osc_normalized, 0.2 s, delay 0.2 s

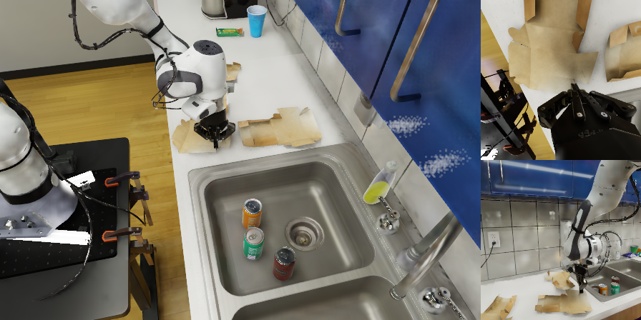R 487 127 33, 0 0 -100, 97 -23 0, 2. Camera 407 -573 789, 14 62 -77, 97 -22 0

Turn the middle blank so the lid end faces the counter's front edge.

[0.055, 0.142, -0.004, -0.004, 0.001, 0.220, 0.99]
